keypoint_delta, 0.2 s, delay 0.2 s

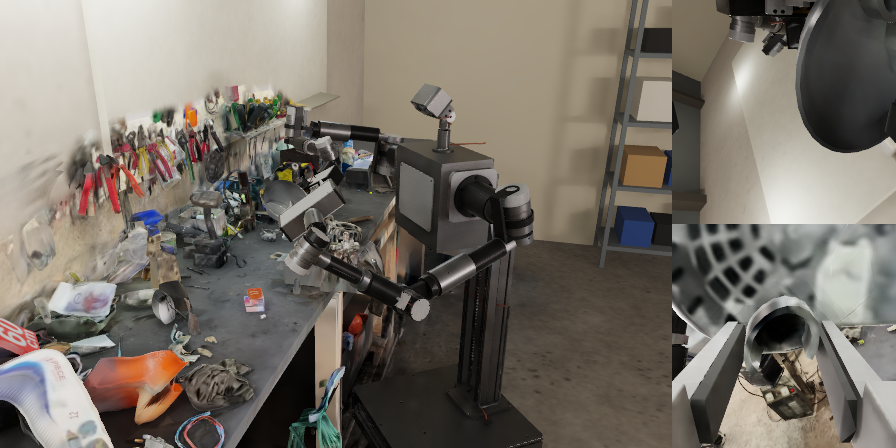R -95 503 1504, -29 18 -94, -78 52 34, 28. L -71 431 1394, -12 0 99, -81 58 -10, 82. Camera 805, 0 34 94, 100 0 0

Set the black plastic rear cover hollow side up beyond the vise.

R500500500487508506512492495 L498502511543467504453532494
